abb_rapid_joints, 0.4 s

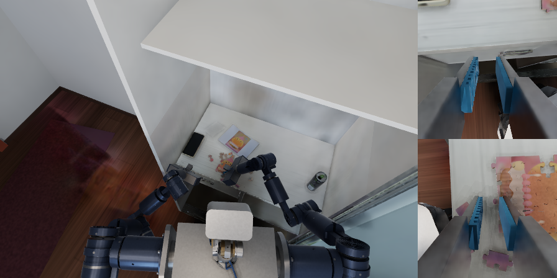R joints -57 100 67 -67 25 80 -38, 469 -9 20, 17 46 -87, 90 -44 -5, 16. L joints -103 -96 145 -114 7 101 -28, 445 169 70, 43 -21 -88, -43 -90 1, 17. Camera -83 37 1326, 51 3 -86, 5 -100 -1
T_ROB_R: MoveAbsJ [-56.7,100.0,67.2,-66.8,24.7,79.7,-37.8], vmax, fine, tool0;
T_ROB_R: g_MoveTo 16.3;
T_ROB_L: MoveAbsJ [-103.3,-96.3,144.6,-113.6,7.1,101.2,-27.8], vmax, fine, tool0;
T_ROB_L: g_MoveTo 16.9;

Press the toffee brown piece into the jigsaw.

T_ROB_R: MoveAbsJ [-55.7,99.8,67.3,-70.6,25.0,83.9,-35.9], vmax, fine, tool0;
T_ROB_R: g_MoveTo 15.7;
T_ROB_L: g_MoveTo 15.5;
